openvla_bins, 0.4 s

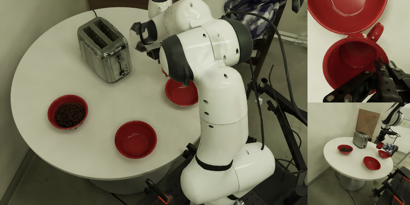R 31 -172 1464, 3 53 85, -95 28 -15, 5. Camera 1295, -1 -52 -85

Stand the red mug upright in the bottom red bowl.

158 162 113 129 139 147 1
